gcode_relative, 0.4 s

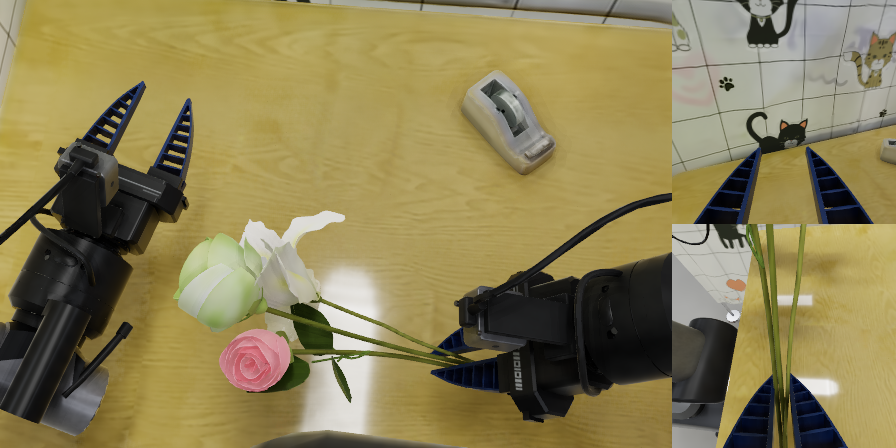R 248 -80 162, -14 68 -72, 99 10 -9, 12. L 456 215 190, 97 -26 0, -26 -97 0, 44. Camera 128 7 920, 30 4 -95, 12 -99 0

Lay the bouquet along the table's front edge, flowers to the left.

T1 G91 G1 X-13.4 Y-25.5 Z-39.9 A-16.2 B-1.0 C-1.7 S0.0
T2 G91 G1 X0.0 Y0.0 Z0.0 A0.0 B0.0 C0.0 S44.8
